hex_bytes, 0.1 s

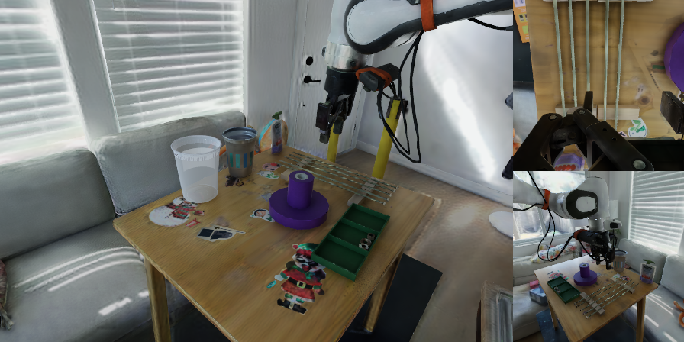R 190 279 695, -2 100 6, -64 4 -77, 68. Camera 424, 1 48 88, 100 -2 0

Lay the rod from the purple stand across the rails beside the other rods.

7FE80478F800800800001
